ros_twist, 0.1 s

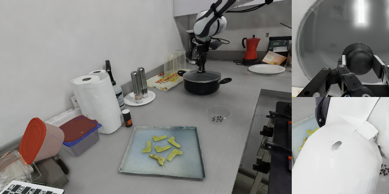R 600 -377 152, 0 0 -100, -3 100 0, 47. Camera 251 594 488, 60 -66 -45, -77 -62 -13

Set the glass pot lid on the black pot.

twist: {linear: {x: 0.011, y: -0.007, z: 0.014}, angular: {x: 0.00, y: -0.05, z: 0.02}}
gripper: {position: 0.013}
